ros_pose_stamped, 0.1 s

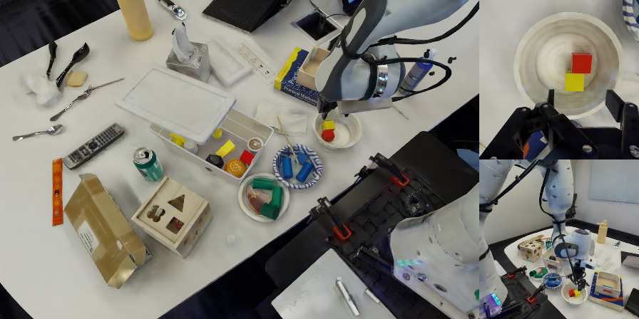R 397 -180 96, -1 0 -100, 51 86 0, 65. Camera 151 400 896, 35 -28 -89, -63 -78 0
pose: {position: {x: 0.3974, y: -0.1799, z: 0.0956}, orientation: {x: -0.262, y: -0.965, z: 0.002, w: 0.004}}
gripper: {position: 0.0652}

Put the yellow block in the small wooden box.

pose: {position: {x: 0.3988, y: -0.1798, z: 0.0823}, orientation: {x: -0.261, y: -0.965, z: 0.001, w: 0.004}}
gripper: {position: 0.0382}
